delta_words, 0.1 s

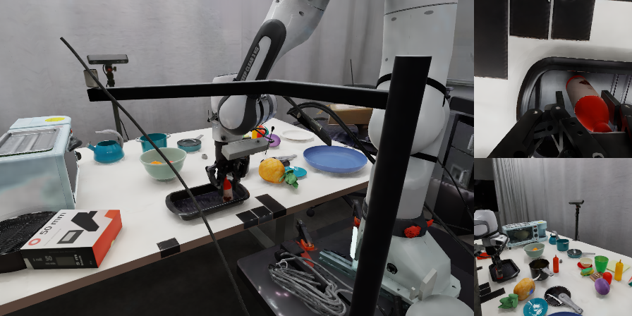R -29 435 807, 0 100 0, -83 0 -56, 47. Camera 485, 0 38 93, 100 0 0

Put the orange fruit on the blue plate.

R left 6 up 50 away 4 tipaway 0 close 1
